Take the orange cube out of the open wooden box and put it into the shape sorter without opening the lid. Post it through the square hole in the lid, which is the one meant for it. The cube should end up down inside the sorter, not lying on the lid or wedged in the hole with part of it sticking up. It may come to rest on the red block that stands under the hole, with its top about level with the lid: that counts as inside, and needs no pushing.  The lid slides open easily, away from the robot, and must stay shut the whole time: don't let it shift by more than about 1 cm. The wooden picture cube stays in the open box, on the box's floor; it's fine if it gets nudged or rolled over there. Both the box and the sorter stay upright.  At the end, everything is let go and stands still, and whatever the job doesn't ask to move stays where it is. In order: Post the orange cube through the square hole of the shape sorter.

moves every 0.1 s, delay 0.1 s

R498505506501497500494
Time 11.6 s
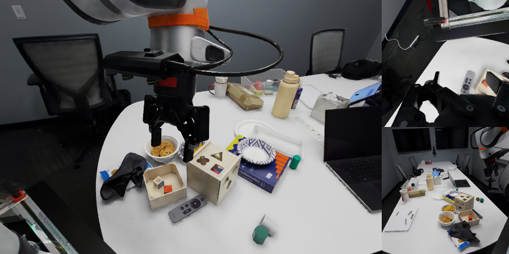C537 R490569315491593464425517564087e412459266

R497511513503493501494
R494520523506487501489
R491528531508483502494
R491525528507485502500
R490527529507484503494
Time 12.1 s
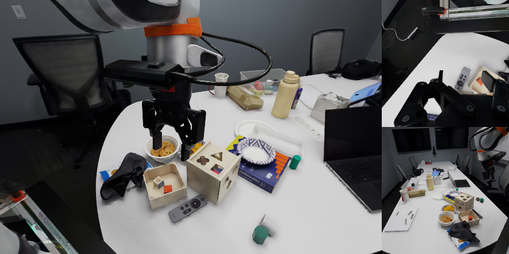C537 R488574321495595468418514556074e413459267

R491529531508482503494
R492526527507484503494
R491529528508483503493
R491532529508482503494
R492528525508484502500
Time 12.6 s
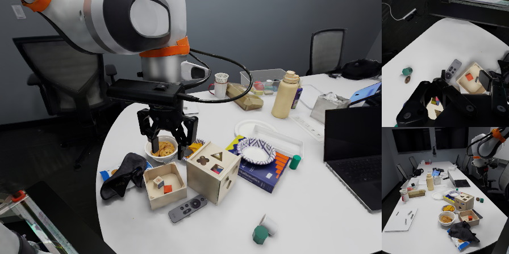C537 R486585331499597475408509538064e417458271

R492532525508483503494
R492535526508482503494
R494531523507484503494
R494534522507483503493
R495537522508482503494
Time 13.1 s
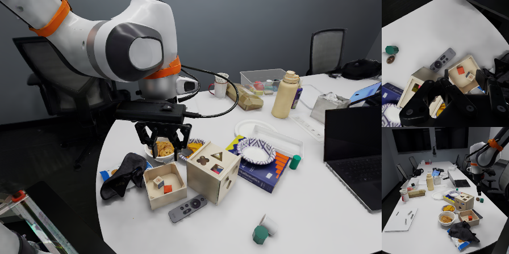C537 R483596340501599484402504518055e422458278

R496533519508484503500
R496537517508484503500
R497540517508482502500
R498535514507484502500
R499536511505487502500
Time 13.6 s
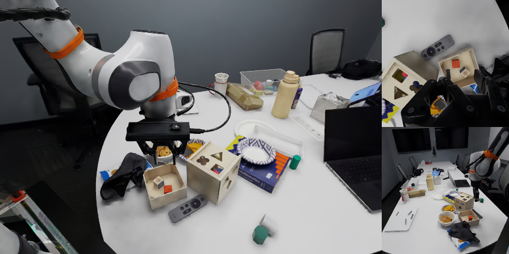C537 R480609347501600494400501497050e429460288

R501534509504490501500
R502531508504491501500
R502522506503494500500
R502518506502496500500
R502515507
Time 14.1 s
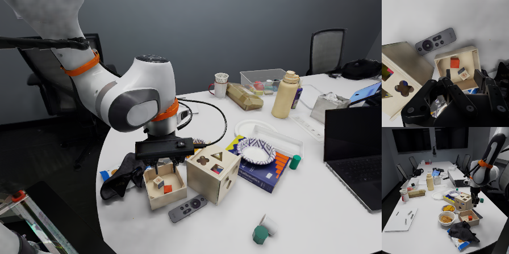C537 R480620349500600499401499486050e435464298

R502514507
R503513507
R504511506
R504510506
R505510506
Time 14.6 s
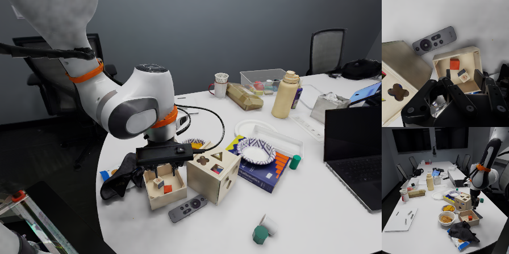C537 R479625349500600499401500485050e437466303

R505510505
R505509505
R505506504
R506504504
R506501504
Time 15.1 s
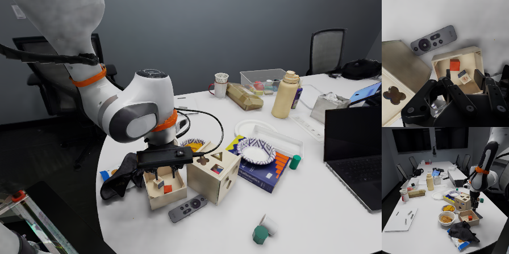C537 R478628349500600499401500485050e439467305

R506500504
R506500504
R505500504
R505500503
R503501502
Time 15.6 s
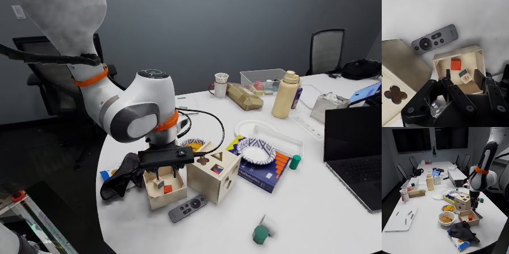C537 R480628350500600499401500485050e440468306

hold
hold
hold
hold
hold
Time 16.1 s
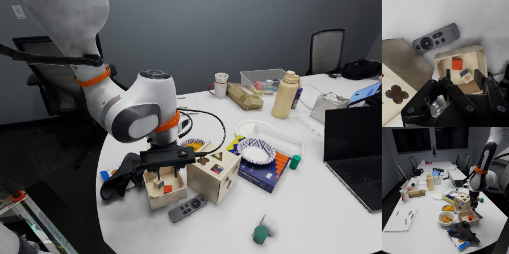C537 R480628351500600500401500484050e440468307

hold
R497504504
R495509508
R494522510
R495534510
R497541506
R499544503
R501534502
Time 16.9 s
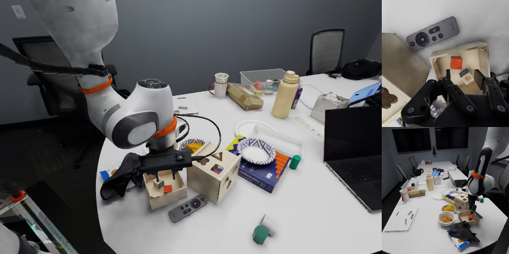C537 R478636353500600500401500484050e444473313

R502529502
R503523502
R502519502
R502517502
R501515501
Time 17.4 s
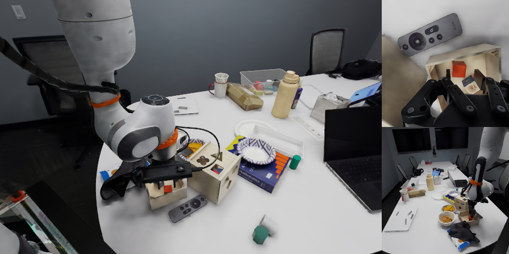C537 R478647353500600500401500485050e451481320

R501513501
R501512501
R501511501
R501511501
R501510501
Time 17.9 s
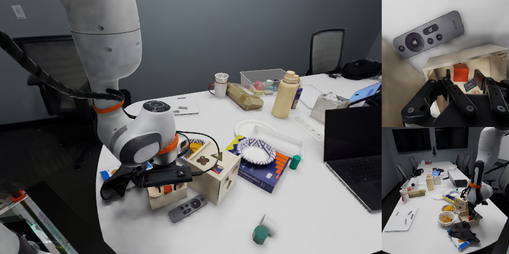C537 R478651353500600500401500485050e453484323

R500507501
R500504501
hold
hold
hold
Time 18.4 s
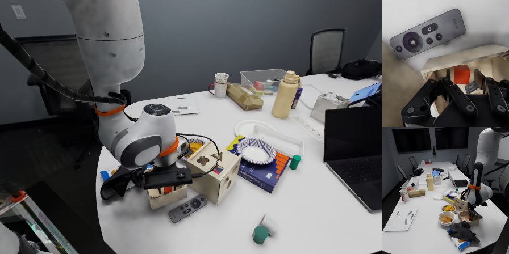C537 R478653354500600500401500485050e454486324

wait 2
R500500499500500500460
R500500499500500500460
R500500499500500500460
R500500499500500500464
R500500500500500500471
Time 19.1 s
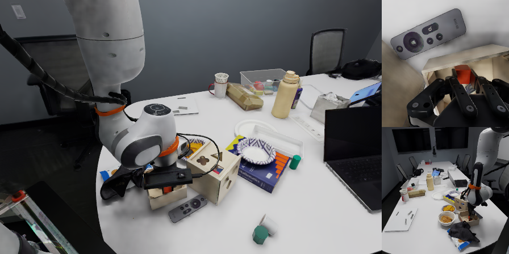C537 R478653354500600500401500485029e454486324

R500500500500500500471
R500500500500500500471
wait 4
R500491500
R499483500
R499464500
R499445499
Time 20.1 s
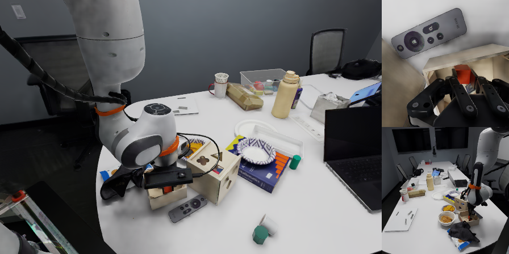C537 R479651355500600501401500484029e452483322

R497429496500505500490
R495419493501511500490
R496417492502518499490
R496419492503522499490
R506428493504525499490
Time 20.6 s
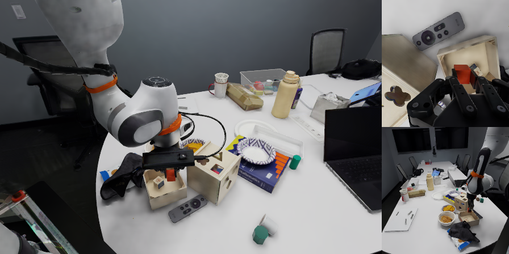C537 R482631356502600503400503495029e444472311

R516436494505527499490
R526451495505526500490
R531463496504524500490
R528475498503520501490
R532483501503520501490
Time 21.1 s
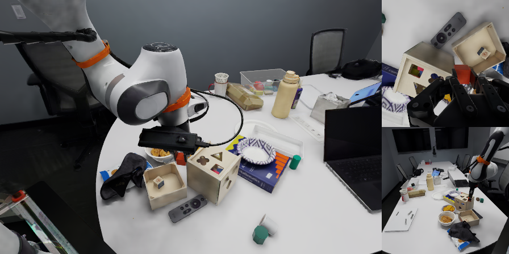C537 R493612355508599509403506525029e435463296

R537487503503520501490
R534491503502519501490
R537497505502520501490
R538503506503520501490
R531505506502516502490
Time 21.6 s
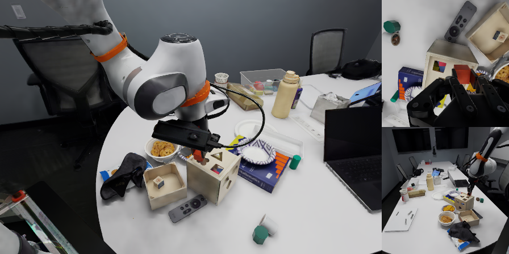C537 R507607355513598511411506546029e437463296

R529509507502515501490
R526511507502514501490
R524511508503513500490
R520512507502510500490
R516512507502507501490
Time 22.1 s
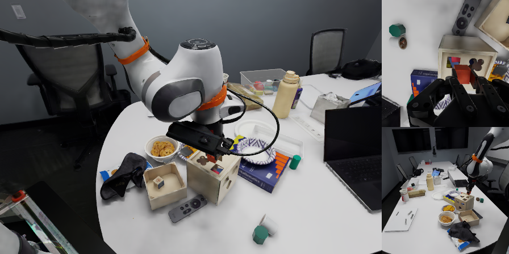C537 R518611356515598512420505560029e443467301

R512511507501504501490
R509510508501503501490
R506507508
R504507507
R503508507
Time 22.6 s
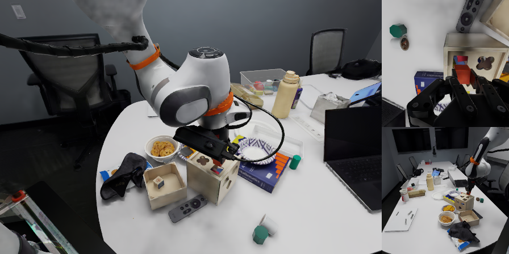C537 R521614356515598511422505562029e446469305

R502508506
R502507506
R501504506
R501502506
R500500506
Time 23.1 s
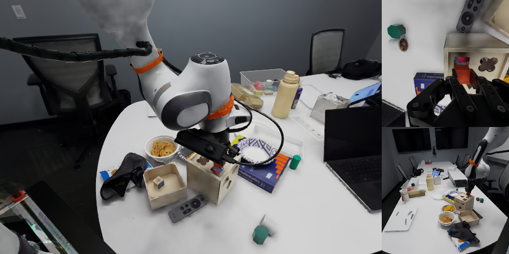C537 R522617356515598511423505563029e448471306

R500499506
R500499505
R500499504
R500500503
hold
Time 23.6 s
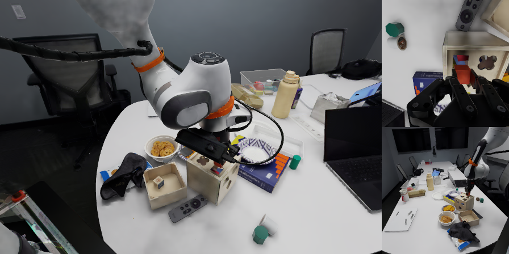C537 R522617357515598512423504563029e448471307

hold
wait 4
R498502499
R498504499
R497506498499500502490
R497507498
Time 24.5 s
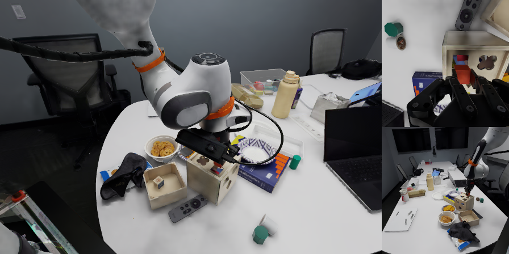C537 R522617358515598512422504563029e448471307

R498508497
R498508496
R499506497
R500503498
hold
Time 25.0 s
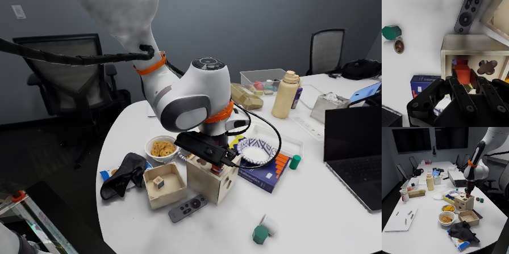C537 R521620357513599511422503563029e449472308

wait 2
R500502498499500501490
R499504497
R498506496
R497507495
R498505496
R498503497
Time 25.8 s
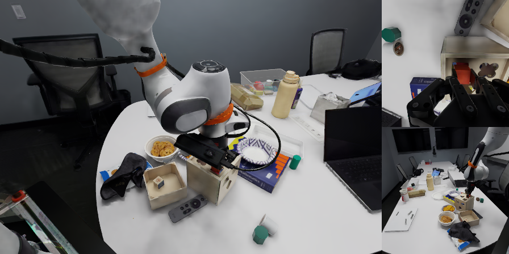C537 R520621356512599510422503563029e450473309

R499501498
hold
hold
R499500499499500500514
R499500499499500500511
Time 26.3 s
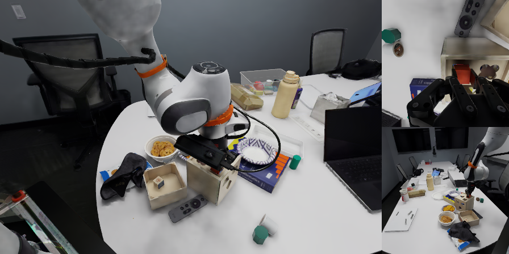C537 R520622356512599510422503563029e450473309

R499500499499500500511
hold
hold
hold
hold
